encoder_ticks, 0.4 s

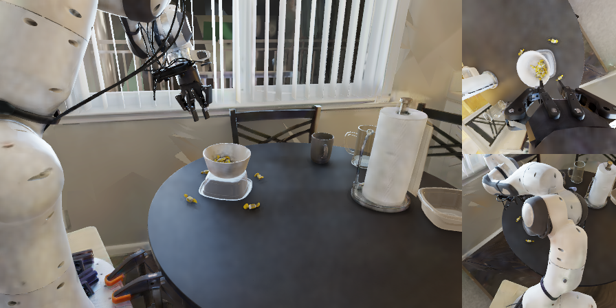R joints 11 29 39 -93 -37 107 33, 523 389 246, 16 -28 -95, -47 82 -32, 40. Camera 46 -503 541, 51 76 -39, 83 -56 0
2177,2378,2489,985,1622,3263,2421,40

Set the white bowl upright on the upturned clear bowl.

2168,2369,2497,979,1628,3257,2415,40
